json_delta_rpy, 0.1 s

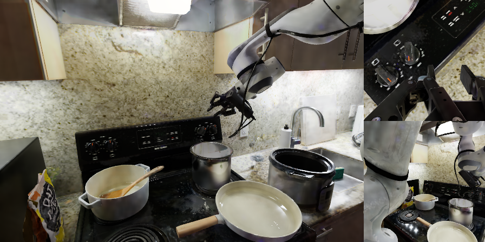R 708 -91 400, 72 35 -60, 24 69 68, 40. Camera 5 430 584, 86 -44 -25, -46 -89 -3

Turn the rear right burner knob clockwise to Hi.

{}
